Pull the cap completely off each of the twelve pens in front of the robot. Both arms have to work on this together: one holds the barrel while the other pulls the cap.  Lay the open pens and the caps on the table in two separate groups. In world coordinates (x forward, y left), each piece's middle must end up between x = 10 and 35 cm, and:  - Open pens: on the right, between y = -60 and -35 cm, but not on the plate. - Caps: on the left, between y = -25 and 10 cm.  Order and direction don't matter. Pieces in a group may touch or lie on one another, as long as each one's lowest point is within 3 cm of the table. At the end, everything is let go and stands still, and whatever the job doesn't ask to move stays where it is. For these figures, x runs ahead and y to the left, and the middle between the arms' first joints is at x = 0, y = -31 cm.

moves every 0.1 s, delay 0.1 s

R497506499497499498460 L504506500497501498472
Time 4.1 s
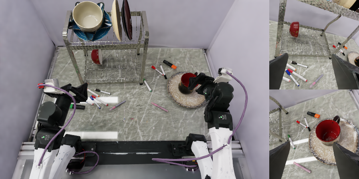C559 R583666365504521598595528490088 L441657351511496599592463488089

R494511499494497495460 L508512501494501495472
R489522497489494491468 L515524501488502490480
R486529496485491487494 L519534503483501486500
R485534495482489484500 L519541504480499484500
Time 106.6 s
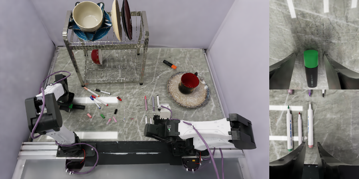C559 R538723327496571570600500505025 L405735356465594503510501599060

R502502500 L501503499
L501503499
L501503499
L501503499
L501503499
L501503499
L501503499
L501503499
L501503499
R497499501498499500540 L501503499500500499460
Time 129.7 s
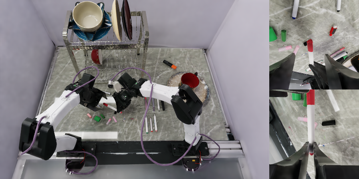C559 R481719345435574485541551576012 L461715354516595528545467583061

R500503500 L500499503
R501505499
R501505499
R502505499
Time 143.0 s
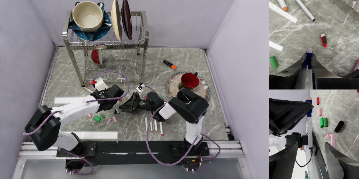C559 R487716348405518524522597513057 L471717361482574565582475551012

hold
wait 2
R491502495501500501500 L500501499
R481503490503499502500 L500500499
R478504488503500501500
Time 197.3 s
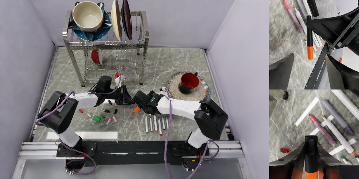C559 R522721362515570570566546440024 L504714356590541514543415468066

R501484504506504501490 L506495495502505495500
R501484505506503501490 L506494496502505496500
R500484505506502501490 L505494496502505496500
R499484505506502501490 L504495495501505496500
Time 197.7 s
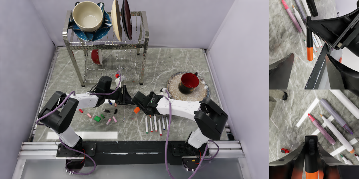C559 R523721362516570570564546439024 L504714355591539513542415468066

R499484504505501501490 L503495497501504497500
R498486504504501501490 L502497498501502498500
R497490503503500501490 L501498499
R496493503
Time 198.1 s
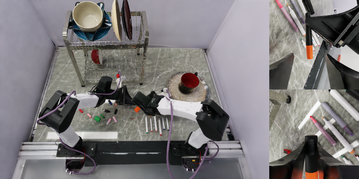C559 R523718363517567572563549440024 L505713354593536510538414466066

R497498501
R498499501
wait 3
L506506496499499501500
R499500500 L513511492498498502500
L518517488498498502500
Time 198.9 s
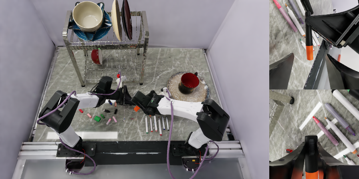C559 R523717363517566573563549440024 L507713352593536509537414465066

L519520488497496503500
L514518494499495503500
L511512500500494502500
L507507505502494501460
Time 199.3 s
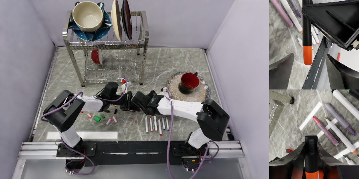C559 R523717363517566573563549440024 L512718347592538506538413468066

L504506506502494501460
L502505506501495501460
L501505506501496501473
L499503507501497501478
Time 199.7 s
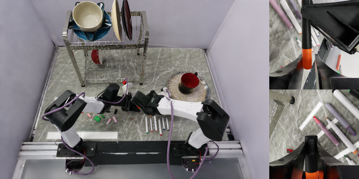C559 R523717363517566573564550441024 L513719347592539509539414469015

L499500507501498500486
L499500507501498500486
L499500507501498500486
R503499501501502499490 L499500502499499501490
R507497503502503498490 L498501498498500501490
R517491508504505494490 L495501487493503502490
R526485512507508491490 L492503478488506503490
R535479516509511487490 L489504467484508505490
R544474520512513484490 L485506457479511506490
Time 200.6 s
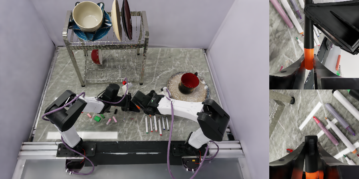C559 R523716363517566573564549441024 L513719346592539508539413469015

R551478529513513485490 L479508451480511506490
R550484533511511489490 L474510452483508505490
R542495520502500489490 L470505470497503507490
R537506507495491486490 L468498487510501508490
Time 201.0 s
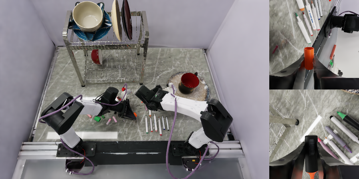C559 R535709373531557576561550438024 L506722332589545493543411482015

R531514492489483484490 L467497505519500510490
R525518483486479485490 L463503517523499513490
R522521477485477486490 L460512522523498517490
R521522474484476486490 L459516523522498520490
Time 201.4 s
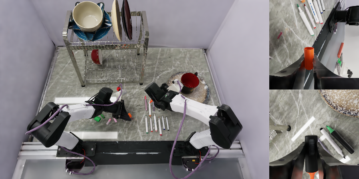C559 R543710371528559576573539444024 L499719334587549501546417467015

R520523473484476486490 L460512526524499520490
R519523473485476486490 L462507529526499519490
R519524472485475487490 L462503532527500519490
R520525471486475487490 L462502532527500519490
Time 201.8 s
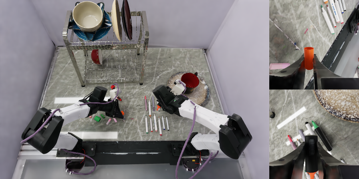C559 R550714363517566573588522459024 L488723340578561515560436452015

R520524471487474488490 L461501533526500520490
R519524471487473488490 L461501533526500520490
R519524471488473488490 L461500533526501521490
R518525472488472488490 L461499534526501521490
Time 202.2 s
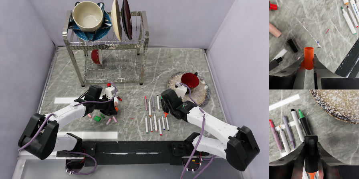C559 R556717356508571570597511478024 L478724347568568529568458440015

R519529470489474489490 L460499534525501522490
R519532469489477490490 L459498534525500522490
R515539473491483493490 L458501533523500521490
R511544478492488495490 L458503533521500519490
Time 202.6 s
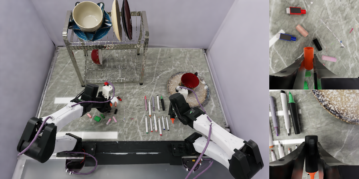C559 R561722350500573568600504496024 L470725354558571541572480433015

R506541485494493497490 L464514527515500514490
R501531493496496499490 L471524521510500510490
R497519501499498500516 L482526513506500507490
R495515503499498501516 L489521509505500505490
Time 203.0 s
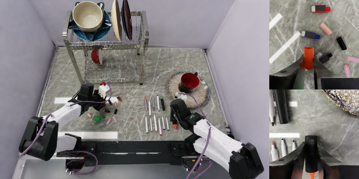C559 R563731346498576565600501502024 L461731360549572548573495432015

R497514500498499500515 L495510509506500503515
R499513498 L497504509506500503515
R500505496 L497503507504499503514
R501497496 L496502505503499503500
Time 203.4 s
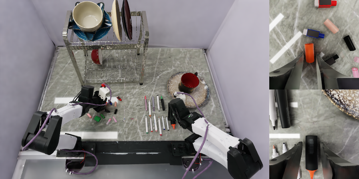C559 R563732347498576565600500503039 L461733361550571550573497432029

R500483495 L495495504502499503500
R498470496 L495488503502499503500
R493462496498499500540 L493474500500494504500
R490464493496499499540 L493460500498490505500
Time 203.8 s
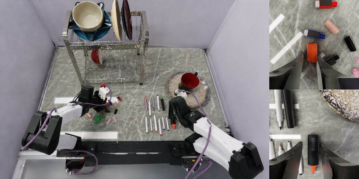C559 R561722348496574567600502504050 L460732360549571550573498432029

R489470489494500497538 L490451496497483505540
R489472490494502497512 L487452489493476505540
R488473491494503496508 L480462477490471506540
R488474492494504496500 L477467471488468506522
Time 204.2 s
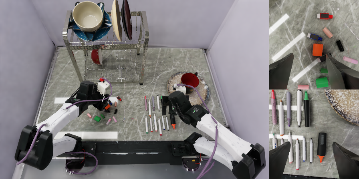C559 R554708348492574567600504507088 L461716360541571557581499442072

R488474493494504496500 L474467470489466506517
R488472494495505496500 L473465471491464506506
R489471494496505496500 L472464472494463506500
R488471495496505496500 L471464472496463506500
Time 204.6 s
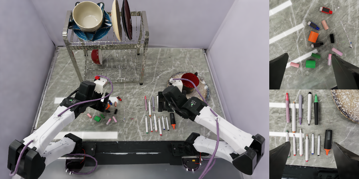C559 R547697347492575566600504507088 L459705351526576560593497464088

R496485495496504496500 L471471476497467505500
R503498496496504495500 L472477483498472505500
R508508495496504495500 L475484488499478505500
R507508496497503495500 L479487491500482505500
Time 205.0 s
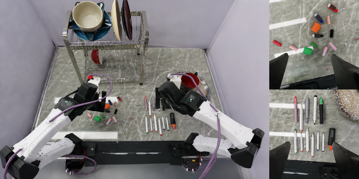C559 R545691346494576565600503506088 L455698345511578562599497487088

R504507498498503496500 L483486493502486505500
R503506499498502497500 L484485495503487504500
R502506499498502498500 L485483497503488504500
R502504500 L485483497504488504500
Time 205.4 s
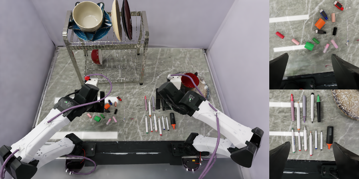C559 R546692346497577564600501504088 L453696343505579561600498495088

R501502500 L486485499503490504500
L487489500503492504500
L487491502503493504500
L488491502503494504500
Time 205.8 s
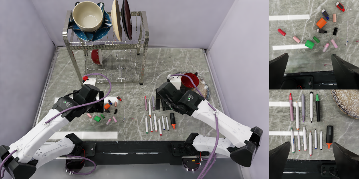C559 R546693346498577563600500503088 L453695342502579561600498499088

L488491503503495504500
L489491503503495504500
L490492503503496503500
L493495502502497502500
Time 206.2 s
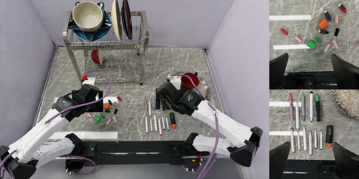C559 R546693346498577563600500503088 L451693342499578563600500501088

L495498501
L498499500
hold
hold
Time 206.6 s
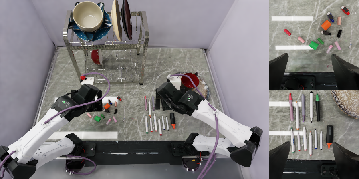C559 R546693346498577563600500503088 L450693342497577563600502503088

hold
hold
hold
hold
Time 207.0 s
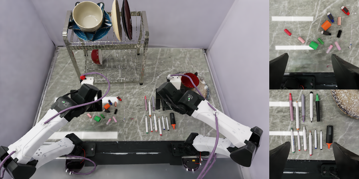C559 R546693346498577563600500503088 L450693342497577563600501503088

hold
hold
hold
hold
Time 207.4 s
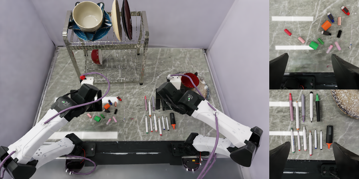C559 R546693346498577563600500503088 L450693342497577563600501503088

hold
hold
hold
hold
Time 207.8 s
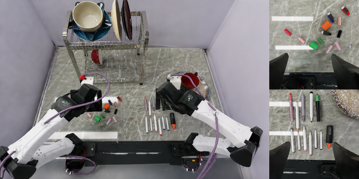C559 R546693346498577563600500503088 L450693342497577563600501503088

done
